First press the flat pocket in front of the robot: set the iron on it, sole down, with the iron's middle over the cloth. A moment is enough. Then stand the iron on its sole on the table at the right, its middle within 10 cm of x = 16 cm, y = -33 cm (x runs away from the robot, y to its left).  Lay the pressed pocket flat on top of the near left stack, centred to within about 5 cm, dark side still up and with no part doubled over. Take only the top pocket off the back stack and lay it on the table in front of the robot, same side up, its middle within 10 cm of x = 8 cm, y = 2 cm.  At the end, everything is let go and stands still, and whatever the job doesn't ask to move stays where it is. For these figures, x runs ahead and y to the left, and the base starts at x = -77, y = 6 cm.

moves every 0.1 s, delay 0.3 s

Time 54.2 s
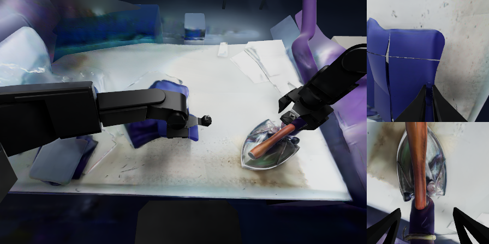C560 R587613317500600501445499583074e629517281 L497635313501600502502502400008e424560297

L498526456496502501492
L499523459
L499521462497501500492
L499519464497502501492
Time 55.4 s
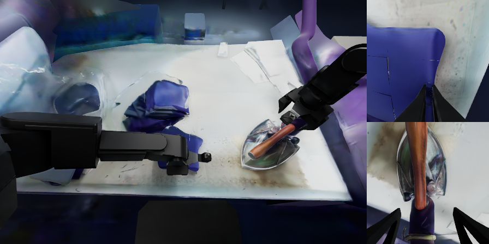C560 R587613317500600501445499583074e629517281 L497650290500600502502502400008e424571289

L499510479
L499510479
L499509481
L499508483
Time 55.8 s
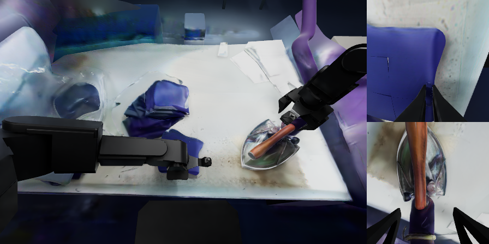C560 R587613317500600501445499583074e629517281 L497651287500600502501502400008e424572288

L499506486e503502500
L499506486e503502500
L499505487
L500504489
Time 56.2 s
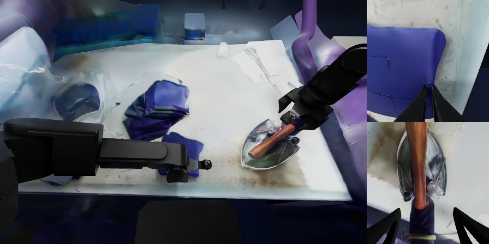C560 R587613317500600501445499583074e629517281 L497653285500600502502502400008e424573287

L500503493
L500502494
L501501496
L501501497
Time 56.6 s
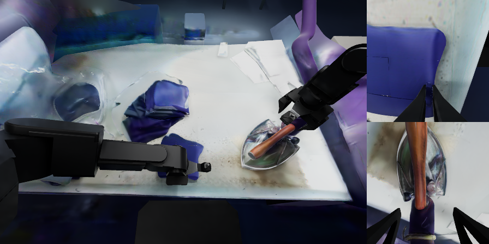C560 R587613317500600501445499583074e629517281 L496653283500600501501501400008e424573287

L501501497
L500501498
L500501498
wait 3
L500500500500499500532
L500500500500499500532
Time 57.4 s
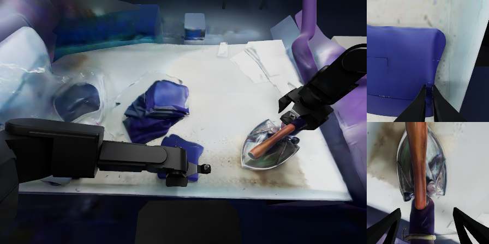C560 R587613317500600501445499583074e629517281 L496654282500600500500500400008e425573287

L500500500500500500525
L501499501501500500506
hold
hold
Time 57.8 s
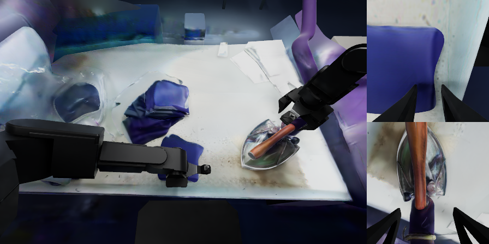C560 R587613317500600501445499583074e629517281 L496654282500600500501500400036e425574287

hold
hold
hold
L500488501
L499476501
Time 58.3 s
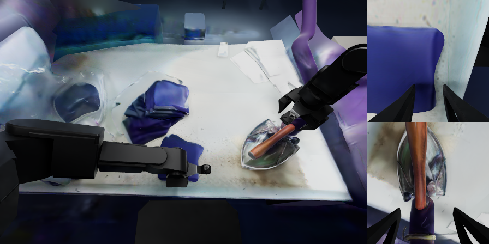C560 R587613317500600501445499583074e629517281 L496654282500600500501500400039e424574287

L501459506
L497449513
L498442528503499498500
L498442530503499497500e488458523
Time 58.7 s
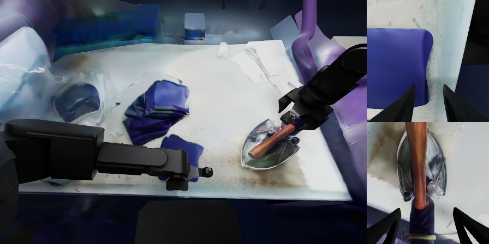C560 R587613317500600501445499583074e629517281 L496649278498600498499498400039e424572288

L497451527503499498500e491458522
L494458525504501500500
L495479512
L497491508e497488504
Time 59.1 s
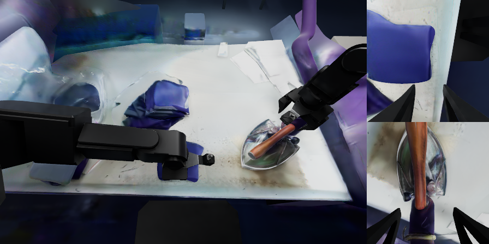C560 R587613317500600501445499583074e629517281 L495630284500600497501497400039e419563292

L498495509e498491504
L497495509
L498496506
L498497506
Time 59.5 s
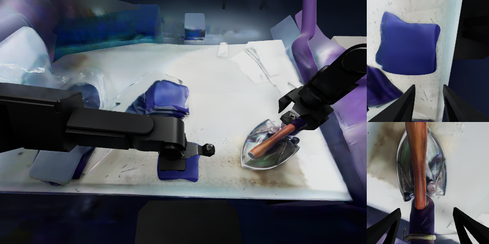C560 R587613317500600501445499583074e629517281 L494623287500600498500498400039e418556296

L498497506
L498498504
L499499502
hold
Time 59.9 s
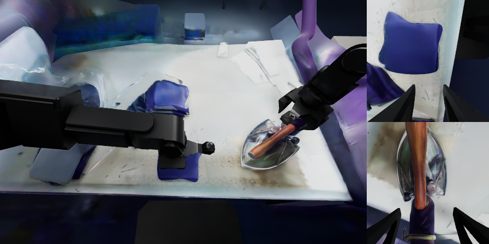C560 R587613317500600501445499583074e629517281 L494622288500600499500499400039e418555296

hold
hold
hold
hold
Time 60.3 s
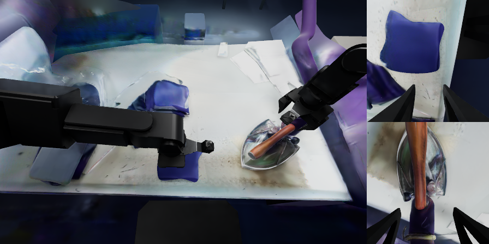C560 R587613317500600501445499583074e629517281 L494622288499600499500499400039e418554296

hold
hold
hold
hold
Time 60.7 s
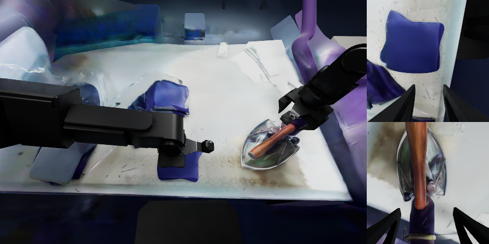C560 R587613317500600501445499583074e629517281 L494622288499600499500499400039e418554297

hold
hold
hold
hold
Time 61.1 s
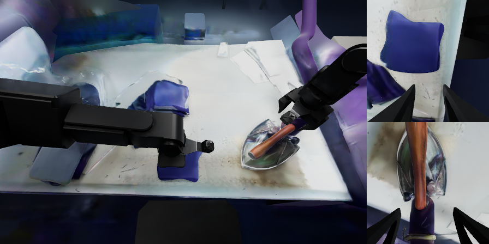C560 R587613317500600501445499583074e629517281 L494622288499600499500499400039e418554297

done
